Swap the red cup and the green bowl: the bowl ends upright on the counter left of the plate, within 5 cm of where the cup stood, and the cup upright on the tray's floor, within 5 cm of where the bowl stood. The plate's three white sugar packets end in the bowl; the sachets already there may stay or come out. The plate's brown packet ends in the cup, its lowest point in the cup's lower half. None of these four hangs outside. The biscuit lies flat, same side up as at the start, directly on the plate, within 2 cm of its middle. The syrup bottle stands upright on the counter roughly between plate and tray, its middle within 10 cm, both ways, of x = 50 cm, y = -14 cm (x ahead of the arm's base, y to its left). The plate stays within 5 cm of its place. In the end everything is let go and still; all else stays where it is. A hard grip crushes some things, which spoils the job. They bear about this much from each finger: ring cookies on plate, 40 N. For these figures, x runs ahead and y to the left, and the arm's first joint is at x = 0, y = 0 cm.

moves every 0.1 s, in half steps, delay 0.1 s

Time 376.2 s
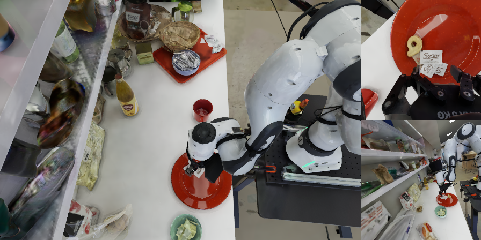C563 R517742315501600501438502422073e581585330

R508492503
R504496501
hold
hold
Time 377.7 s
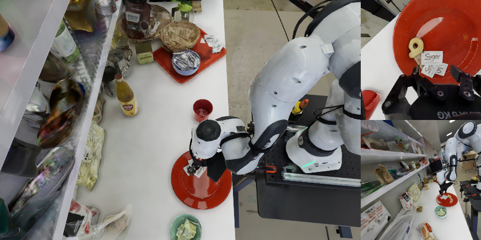C563 R518741316499600500437500422073e583584330

R500566500
R495554502
R491540501
R489528502
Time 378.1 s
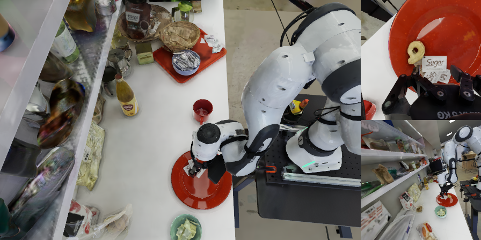C563 R520749315500600499437499422073e577588330

R490522503
R490516503
R492512504
R492508504
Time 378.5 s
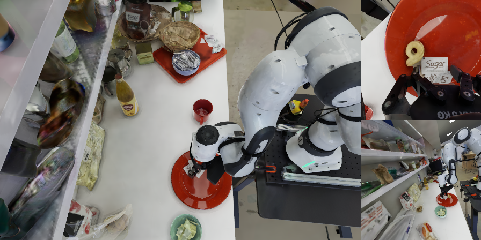C563 R519752315500600498437499422073e575590330

R494506504
R494506504
R497506503
R498504499
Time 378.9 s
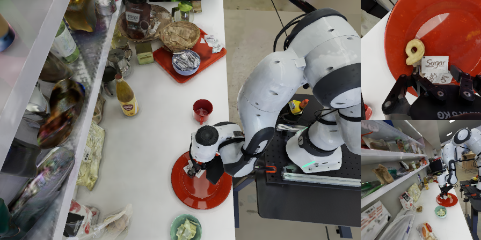C563 R518752315499600499438499422073e574591329

hold
hold
hold
hold
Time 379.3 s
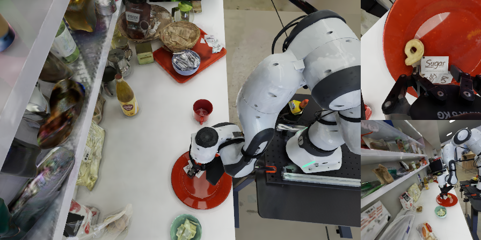C563 R518753315499600500438500422073e574591329

R499500502500500500475
R500500500500498500475
R500500500500498500478
R502500501498500499486
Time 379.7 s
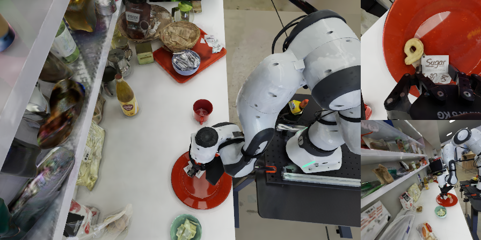C563 R518752315499600500438500422062e574591329

R502500501498500499487
R502500501498500499487
hold
hold
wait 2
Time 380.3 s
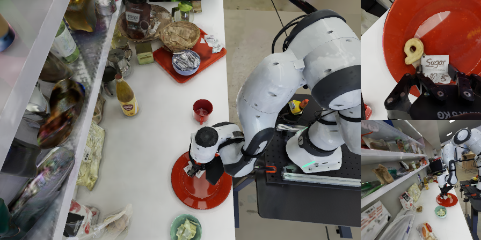C563 R518752315499600500437500422061e574591329

hold
hold
hold
hold
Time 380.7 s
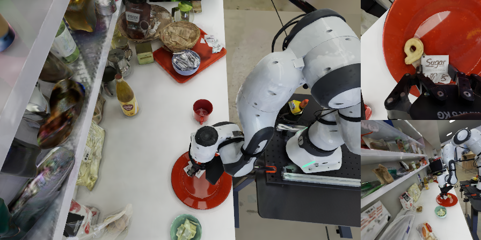C563 R518752315499600500437499422061e574591330

hold
hold
hold
hold
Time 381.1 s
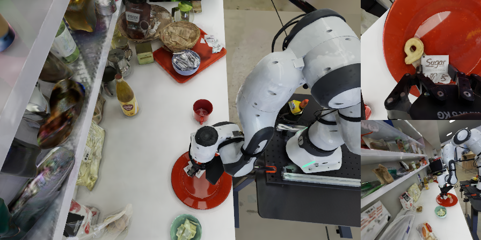C563 R518752315499600500438499422061e574591330

hold
hold
hold
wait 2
R503478499
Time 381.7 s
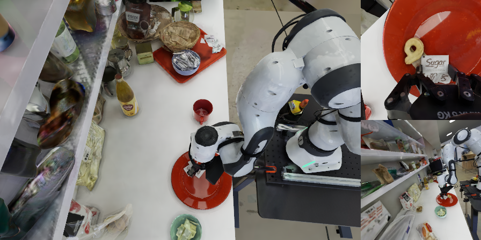C563 R518752315499600500438499422061e574591330

R503452497
R498430476
R490408456
R477400409
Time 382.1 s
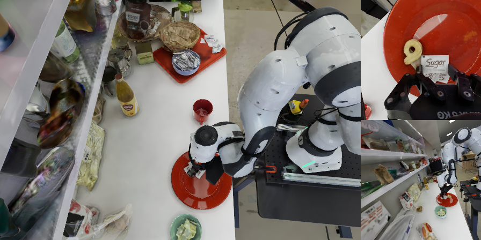C563 R518750313500600499437499422061e576590329

R468402371
R457412336
R452420315
R446438308
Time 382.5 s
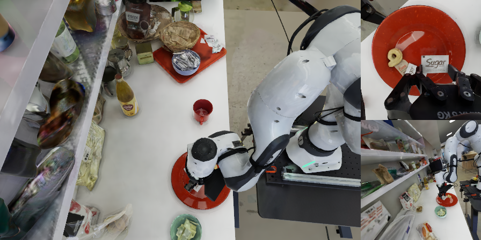C563 R514739295500600498439498421061e582585324

R443452310504506499490
R442476330504506499490
R443496346504506499490
R449528388504506499490
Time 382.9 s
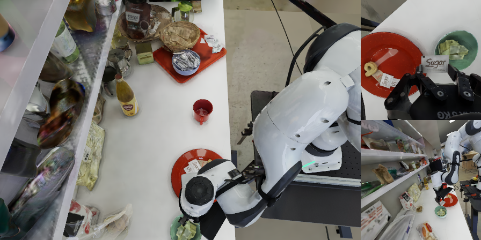C563 R509731267499600498440498420061e582587314

R456550422504506499490
R463558461504506501490
R467556484506504502490
R470534495505504504490
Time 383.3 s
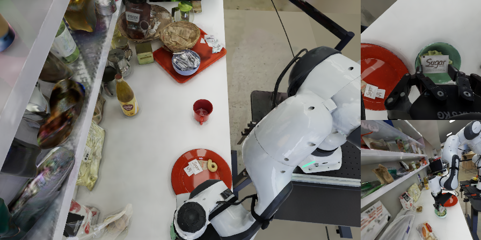C563 R506737255501600498439499421061e576593308

R470512495504502506490
R472496494505502508490
R475488493505502508490
R476488496505502508490
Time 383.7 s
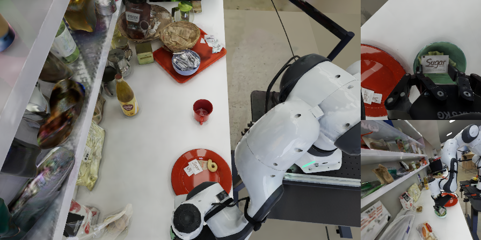C563 R506742255503600498438500421061e573597307

R478488496505502508490
R482490496504502506490
R490494498
R496496501
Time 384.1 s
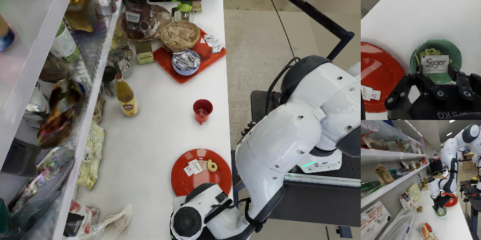C563 R503741254500600500438500422061e573597306

hold
hold
hold
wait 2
R502498501500500500514
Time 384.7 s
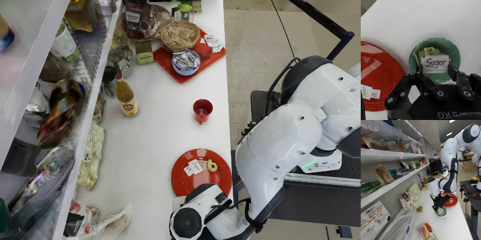C563 R502741254499600500438500422061e573597306

R502496501500500500509
R504478501500500500509
R504460501
R507448517500504500500
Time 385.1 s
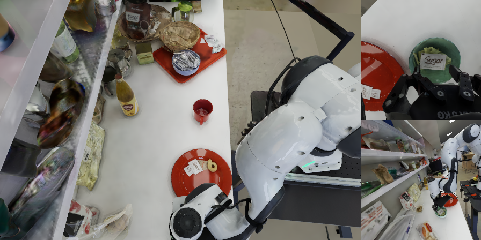C563 R502740254499600500438500422070e574597306

R511442534500506500500
R523460578498516499500
R535480621496522499500
R545500659496530501500
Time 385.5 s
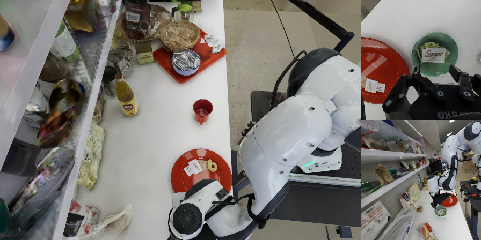C563 R501735259499600501435500424070e576593309

R550510675492534504500
R554512681492536505500
R557512680492536505500
R554508668492532505500
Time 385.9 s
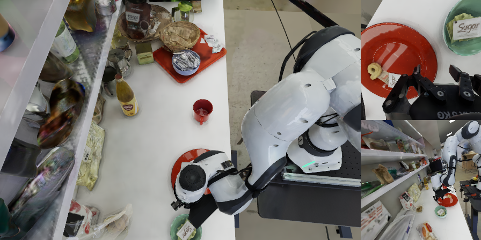C563 R506739285498600501423499437070e579589317

R551504661494530506500
R543500634494526506500
R538498613494522506500
R529496578494514506500
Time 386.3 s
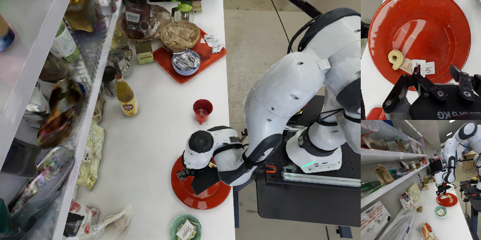C563 R511742309497600500413498450070e580586325

R522494557496510505500
R514490531496504505500
R510488514496502505500
R509488505
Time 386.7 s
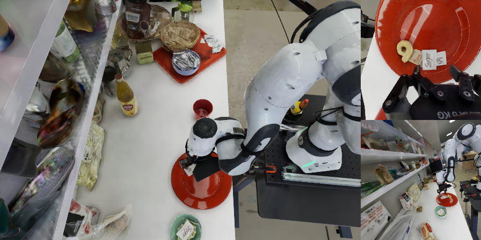C563 R513743318497600499410497456070e581586328

R508488503
R508488503
R508488503
R508488503
